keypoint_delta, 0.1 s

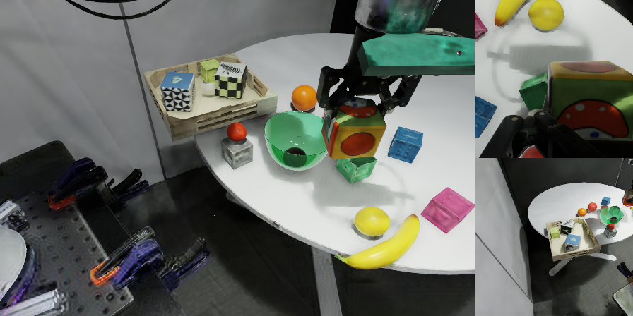R 196 320 410, 0 100 2, -100 0 -2, 75. Camera 507, 0 70 71, 100 0 0

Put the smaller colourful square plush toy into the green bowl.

R461503550460499496540500500
